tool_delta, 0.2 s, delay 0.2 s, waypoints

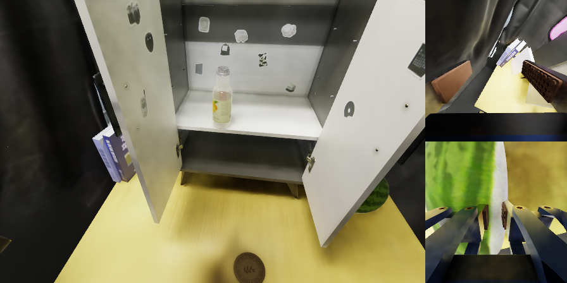R 563 585 574, -24 97 11, 40 0 92, 15. L -525 299 299, -1 64 77, 88 -36 31, 75. Base. Camera 730, 0 64 77, 100 0 0

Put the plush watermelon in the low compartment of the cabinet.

R500500501500500501485 L501500500500500500500 B481507488
